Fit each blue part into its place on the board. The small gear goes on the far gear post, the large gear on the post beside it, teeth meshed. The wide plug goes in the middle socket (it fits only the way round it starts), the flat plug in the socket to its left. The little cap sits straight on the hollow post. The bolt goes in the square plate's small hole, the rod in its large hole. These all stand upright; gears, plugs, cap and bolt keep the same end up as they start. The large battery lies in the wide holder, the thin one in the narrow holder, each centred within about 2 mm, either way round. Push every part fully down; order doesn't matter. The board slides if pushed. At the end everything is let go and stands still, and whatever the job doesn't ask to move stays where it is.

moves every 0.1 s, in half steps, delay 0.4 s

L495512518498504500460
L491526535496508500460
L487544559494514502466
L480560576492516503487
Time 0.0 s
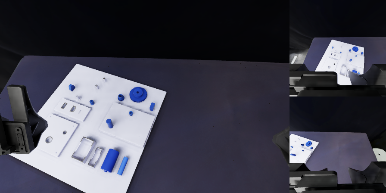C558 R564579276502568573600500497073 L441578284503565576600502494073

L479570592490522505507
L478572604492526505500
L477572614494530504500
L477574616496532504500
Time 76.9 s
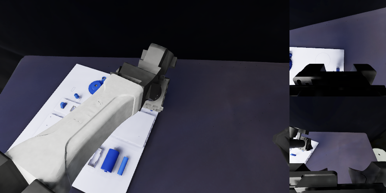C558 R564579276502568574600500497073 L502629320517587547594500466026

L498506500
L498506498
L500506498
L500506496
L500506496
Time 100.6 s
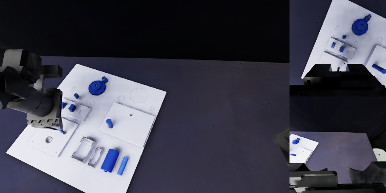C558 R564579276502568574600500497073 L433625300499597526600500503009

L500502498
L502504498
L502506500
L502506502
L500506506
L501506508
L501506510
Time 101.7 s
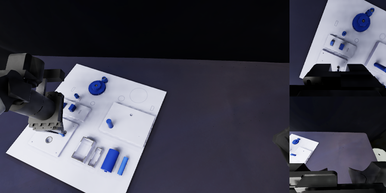C558 R564579276502568574600500497073 L433627298499597523600500503009

L501504512
L501504512
L501504512
L501504512
L501504512
L501498508
L500492504502500500491
L501490510504500500491
L501488514506500500491
L501488514506500500491
L501488514506500500491
L501488514506500500491
L501488514506500500491
L501488514506500500491
L501488514506500500491
L501488514
L501490514
L499494508
hold
L498500496
L500500496
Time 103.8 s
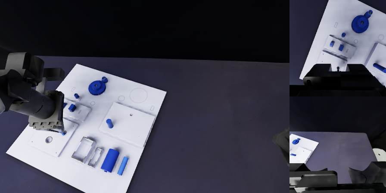C558 R564579276502568574600500497073 L433626300500597526600500502009

L500500496
L498500496
L498500496
L500500496
L500500496
L498500496
L500502496
hold
L500500496
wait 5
L498502498
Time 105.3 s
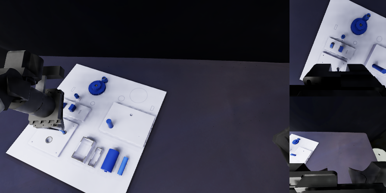C558 R564579276502568574600500497073 L433626300500597526600499502009

L498504498
L498508498
L498510498
L498512498
L498514498
L498512500
L498510502
L498508504
L498508504
L498506502
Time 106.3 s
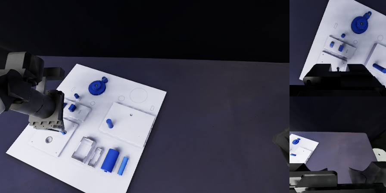C558 R564579276502568574600500497073 L433626299500597525600499502009

L498504502
L498504502
L498504502
hold
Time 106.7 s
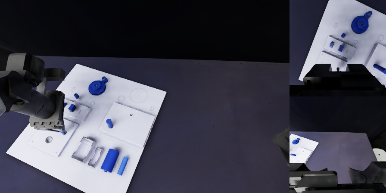C558 R564579276502568574600500497073 L433627299500597525600499502009

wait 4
L498504498
L498506500
L500506500
L500504500
L500504500
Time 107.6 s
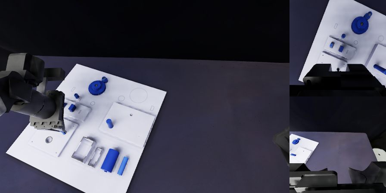C558 R564579276502568574600500497073 L433627300500597526600500502009

L500502500
L500502502
L500500504
L500498506
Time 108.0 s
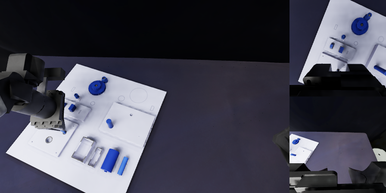C558 R564579276502568574600500497073 L433627300500596527600500502009

L501498508
L501494510
L501494510
L499494512
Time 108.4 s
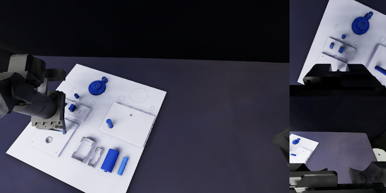C558 R564579276502568574600500497073 L433628300500596526600500502009

L499494512
L499494512
L501494512
L501494512
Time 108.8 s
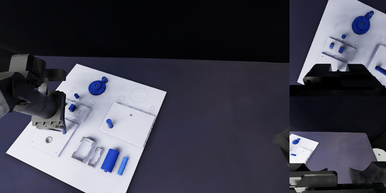C558 R564579276502568574600500497073 L433629300500597526600500502009

L499494512
L499494512
L499494512
L501494510
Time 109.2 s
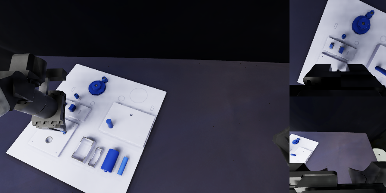C558 R564579276502568574600500497073 L433629301500597524600500502009

L501494510
L501494510506500502491
L499494510
L499496510
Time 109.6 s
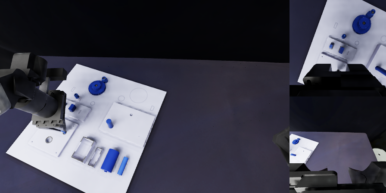C558 R564579276502568574600500497073 L433629301500597523600500502009

L499496510
L499496510
L499496510
L499496510
L501496510
L501496510
L501496508
L499496508
L499496508
L500498504516500501491
L500502500526500500491
L500506498530500500491
L500510498526498500491
L500516500516500501491
L500518500508500501491
L500520500
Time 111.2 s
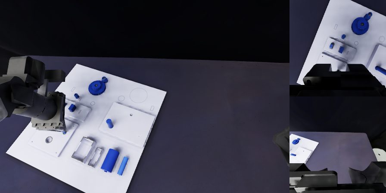C558 R564579276502568574600500497073 L433629300499594533600500502009

L500520498
L500500500
hold
hold
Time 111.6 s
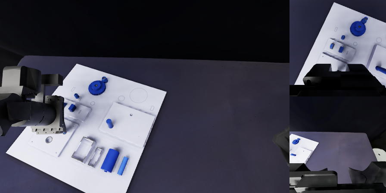C558 R564579276502568574600500497073 L433629300499592540600500502009

hold
L500500500500500500517
L500500500500500500517
L500500500500500500516
L500508476488500499500
L501514460482500499500
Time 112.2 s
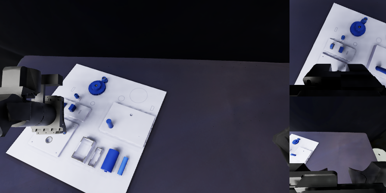C558 R564579276502568574600500497073 L433629300499592540600500502009

L503516458480500500500
L503516458480500500500
L501514462482500499500
L500484472492500501500
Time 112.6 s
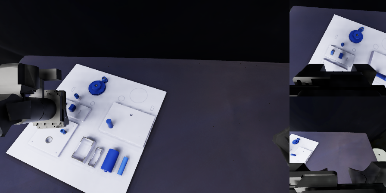C558 R564579276502568574600500497073 L433628306499588548600500502026

L501454484504500500500
L500422496518500501500
L498396506528500502500
L525408506524506500500
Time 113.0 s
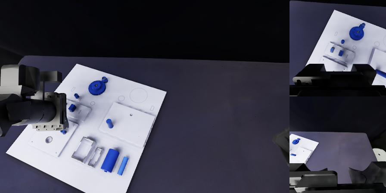C558 R564579276502568574600500497073 L433629302499590543600500502026

L548434502514512501500
L590472499498522500500
L622492494488532501500
L638500491484534501500
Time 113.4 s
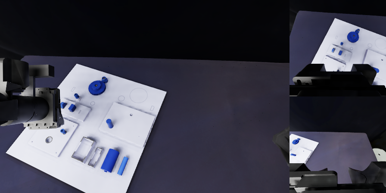C558 R564579276502568574600500497073 L433617303499586551600500502026

L638516489478534502500
L613544483472528504500
L591562479468524507500
L548570478470512506500
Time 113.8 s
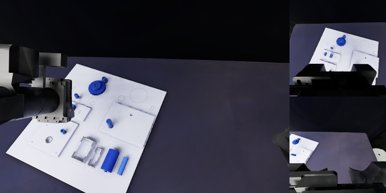C558 R564579276502568574600500497073 L451608305508583555599500486026

L520568478472506506500
L503552482480500506500
L501538488486500503500
L502524494492500501500
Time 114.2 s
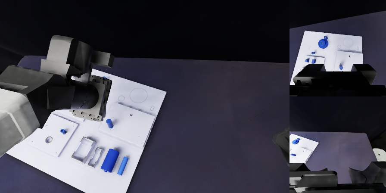C558 R564579276502568574600500497073 L468613304513589544596500471026

L502518496494500500500
L502518496
L502518498
L500518498
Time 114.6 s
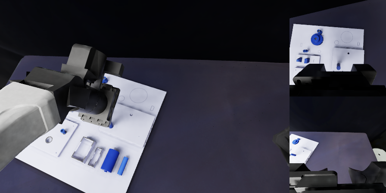C558 R564579276502568574600500497073 L468618302512592538595500470026

L500518498
L500514496
L500508496
hold
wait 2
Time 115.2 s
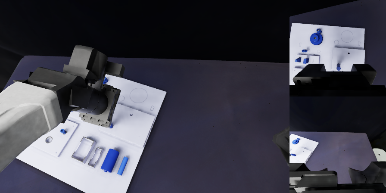C558 R564579276502568574600500497073 L468620302511593536595500470026

L505506508502498500500
L507514515504498498500
L508520519
L510522521506500498500
L508520521506500498500
L507514517506500498500
L505516512
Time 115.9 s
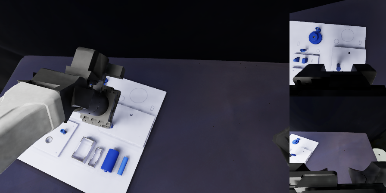C558 R564579276502568574600500497073 L468622302511593535596500470026

L505518508502500500500
L502522504498500500500
L502524500
L502518500
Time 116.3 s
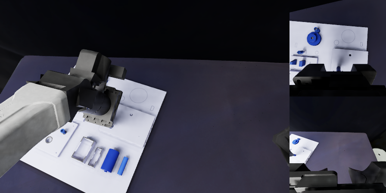C558 R564579276502568574600500497073 L469624304511593536596500470026

L502508502
L502504504
L502504504
L502504504
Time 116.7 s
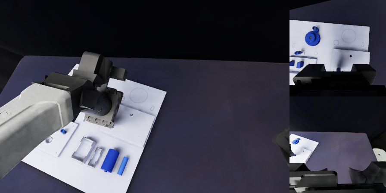C558 R564579276502568574600500497073 L469627304511593535596500470026

L502504502
L502504500
L500504498
L500504496
L500504494
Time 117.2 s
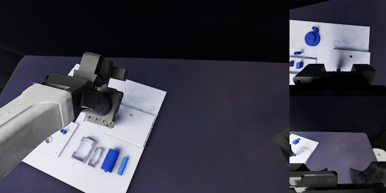C558 R564579276502568574600500497073 L469627305511593536596500470026

L500504494
L500504496
hold
hold
hold
